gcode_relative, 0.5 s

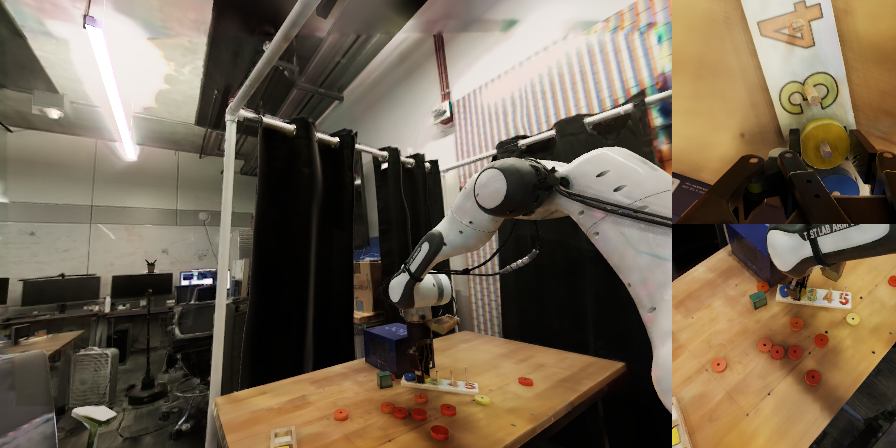R 630 -78 25, -2 0 -100, -43 90 1, 35. Camera -84 503 379, 90 -40 14, -40 -92 -5

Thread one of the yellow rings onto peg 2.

G91 G1 X-0.5 Y-0.1 Z0.8 A0.0 B0.1 C0.0 S0.0
